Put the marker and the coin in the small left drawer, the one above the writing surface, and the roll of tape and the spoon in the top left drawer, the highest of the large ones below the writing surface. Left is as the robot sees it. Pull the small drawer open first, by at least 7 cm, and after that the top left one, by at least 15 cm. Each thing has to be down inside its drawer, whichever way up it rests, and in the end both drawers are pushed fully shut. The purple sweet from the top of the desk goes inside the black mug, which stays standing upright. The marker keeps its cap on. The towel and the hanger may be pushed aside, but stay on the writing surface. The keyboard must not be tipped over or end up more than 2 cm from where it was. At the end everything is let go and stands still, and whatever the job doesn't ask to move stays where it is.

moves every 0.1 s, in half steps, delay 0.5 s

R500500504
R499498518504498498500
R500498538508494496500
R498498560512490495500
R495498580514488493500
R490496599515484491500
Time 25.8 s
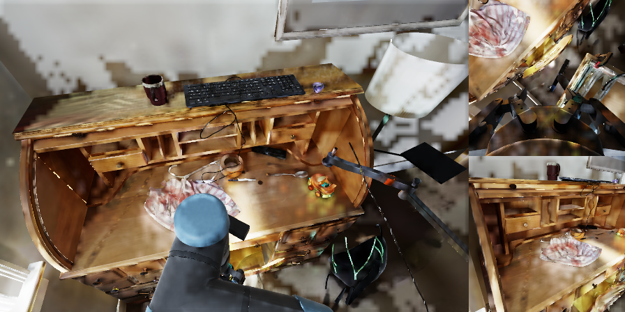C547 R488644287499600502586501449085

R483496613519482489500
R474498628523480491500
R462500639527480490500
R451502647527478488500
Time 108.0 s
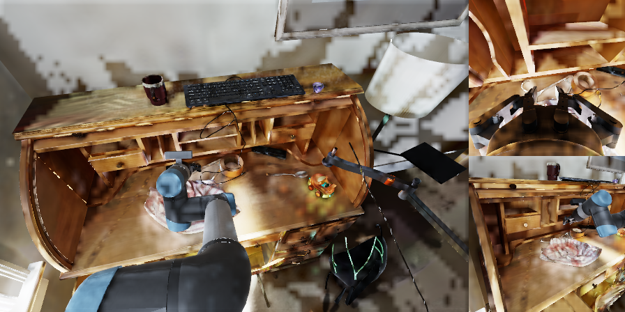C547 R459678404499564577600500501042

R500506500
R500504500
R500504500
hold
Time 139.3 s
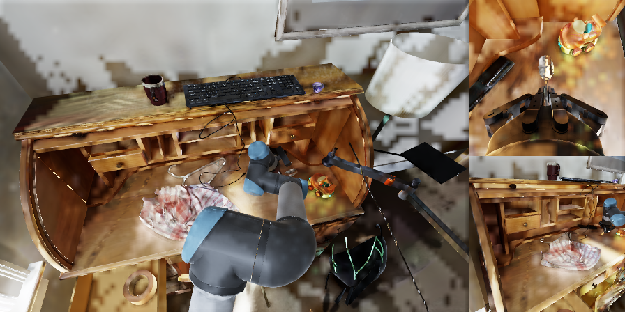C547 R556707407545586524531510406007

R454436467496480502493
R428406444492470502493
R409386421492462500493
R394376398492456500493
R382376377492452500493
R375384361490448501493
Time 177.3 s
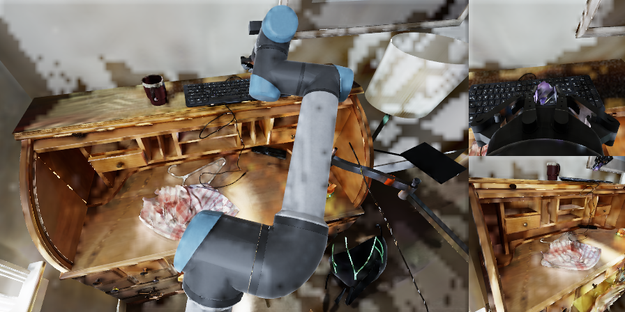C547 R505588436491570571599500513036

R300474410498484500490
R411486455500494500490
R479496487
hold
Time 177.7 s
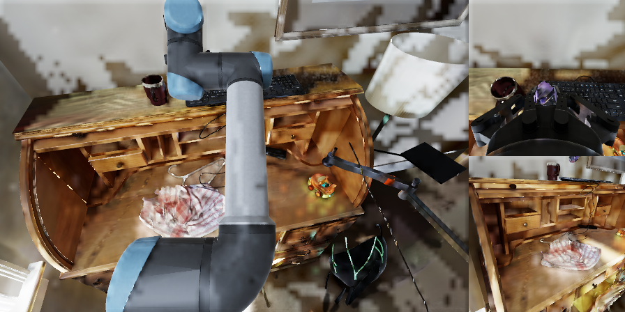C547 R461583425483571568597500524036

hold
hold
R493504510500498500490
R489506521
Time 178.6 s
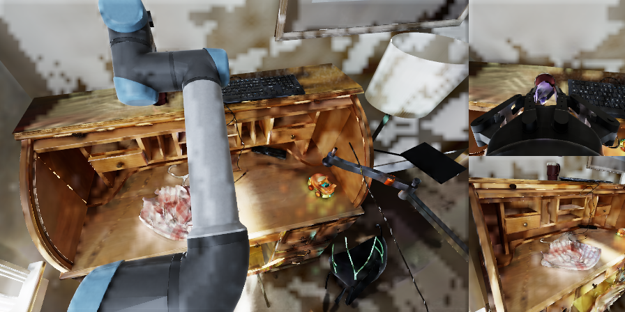C547 R435579415479571567595500530036

R486516531
R486518533500496500490
R489520523
R493522512
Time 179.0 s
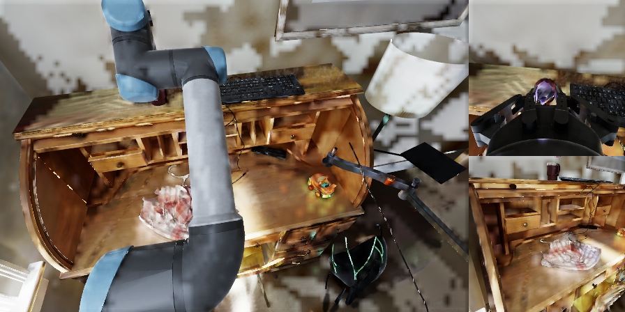C547 R433580420477571567595500532036

R496524506
R496520504
R496524504
R496526504
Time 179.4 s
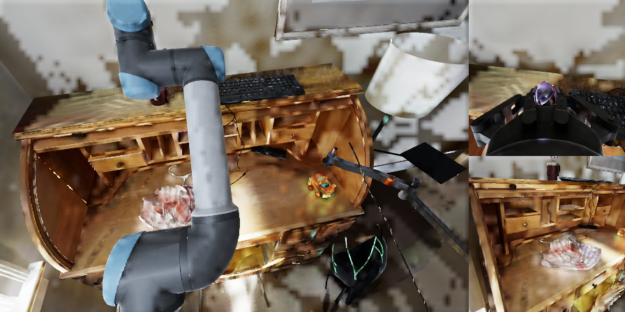C547 R431582425475570567594500535035

R498518500
R498510502
R498512502
R498508500
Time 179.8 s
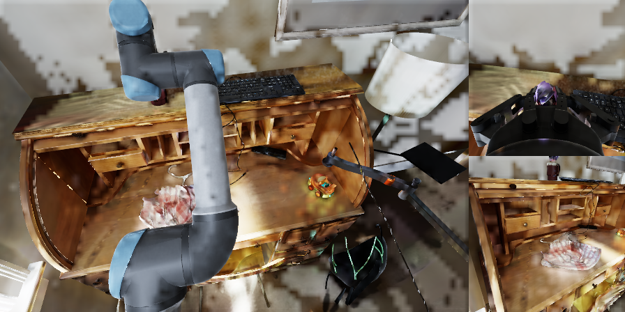C547 R431585426476571566594500535035

R498506500
hold
R498500500
hold
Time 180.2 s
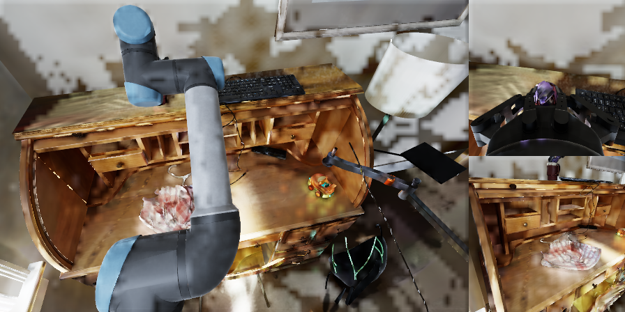C547 R430589427476571566594500535035

R498498498500500500514
R498496498
R498496498500500500506
hold
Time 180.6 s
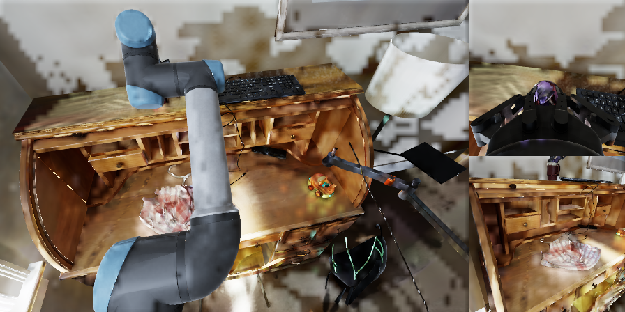C547 R430591427476571566594500535035

R498502502500500500492
hold
R500496500
R500492498
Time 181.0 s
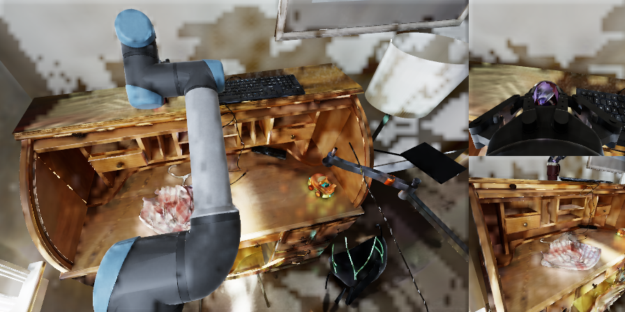C547 R430590427476571566594500535045

R500488498
R500488498
R502484496500500500516
R504480492500500500516
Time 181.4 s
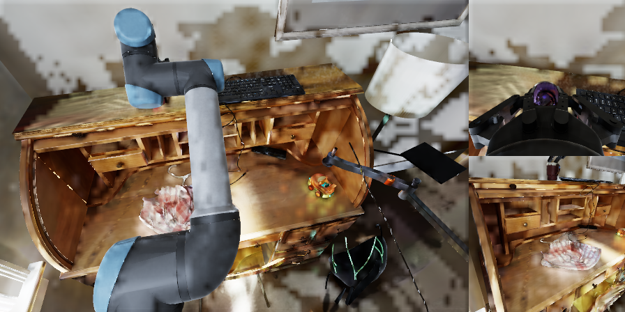C547 R430590427476571566594500535041

R506482492500500500515
R507486488500500500518
R511482481500500500516
R513476475500500500515
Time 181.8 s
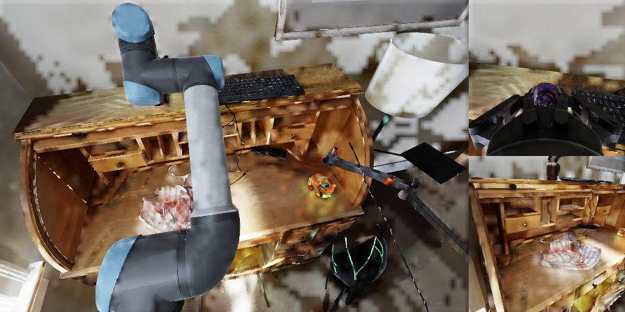C547 R430587426476571566594500535042

R513476479
R513478477500500500512
R513478475502500500512
R514474473502500502511
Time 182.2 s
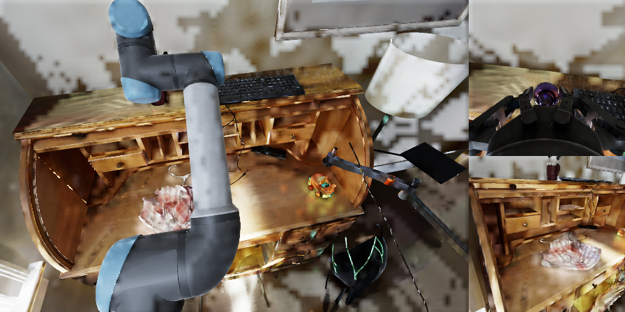C547 R431585424476571566594500535065

R513476477
R509482485
R506490494
R506492500
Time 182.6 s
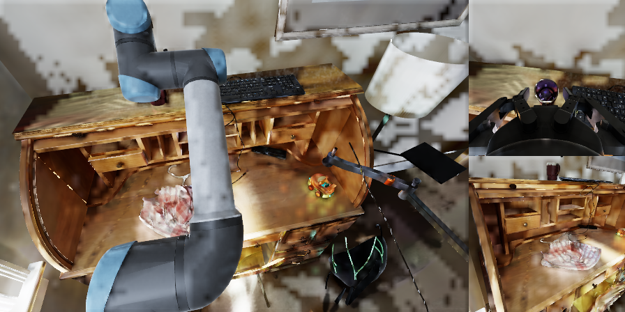C547 R432582420476571566594500535079

R506494500
R504492500
R504494500
R502494500
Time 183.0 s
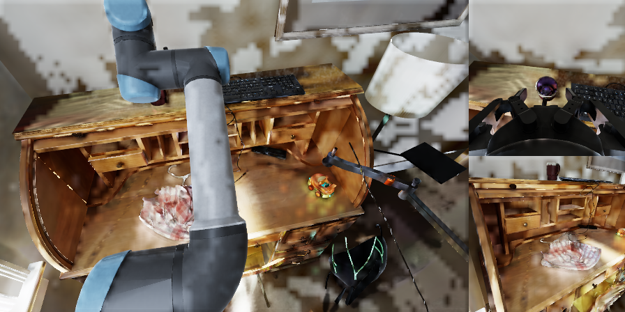C547 R433579417475571566594501535085

hold
hold
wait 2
R505496488498500498500
R515488457496500498500
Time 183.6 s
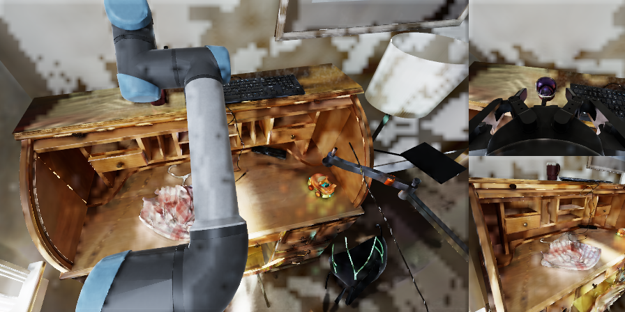C547 R434579417475571566594500535085

R527482416494500496500
R533480386492500496500
R533484384492500496500
R525492412494500498500
R511496457
R503498488
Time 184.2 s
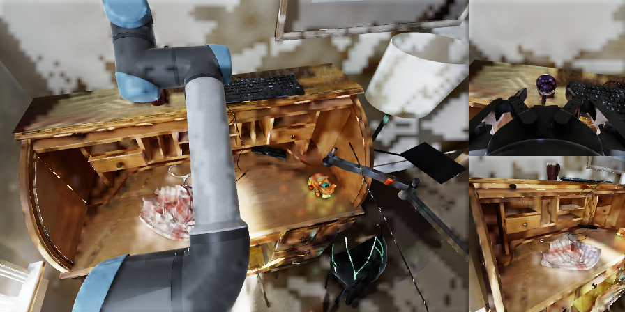C547 R435578412476572565594500535085

hold
hold
hold
hold
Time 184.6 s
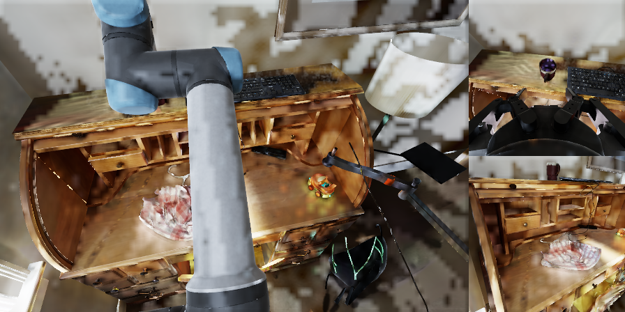C547 R441576395477575561594500535085

hold
hold
hold
hold
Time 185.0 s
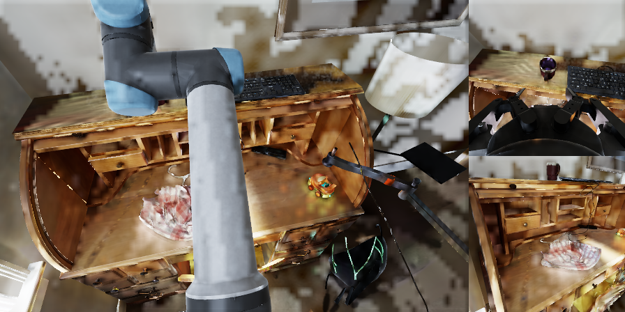C547 R441576394477575561594500535085

hold
hold
hold
hold
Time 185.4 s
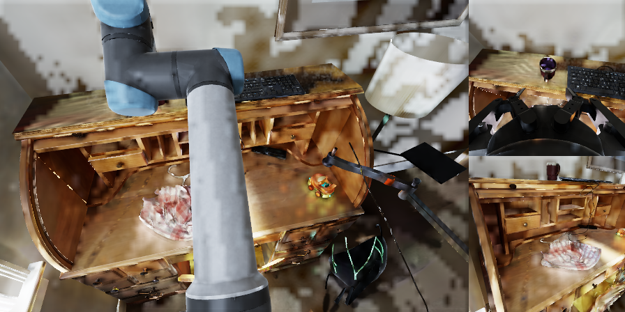C547 R441576394477575561594500535085

hold
hold
hold
hold
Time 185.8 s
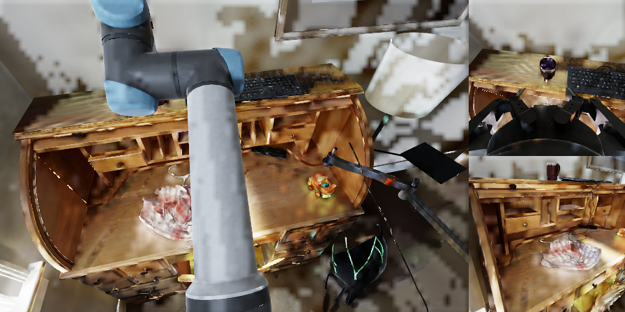C547 R441576394477575562594500535085

done
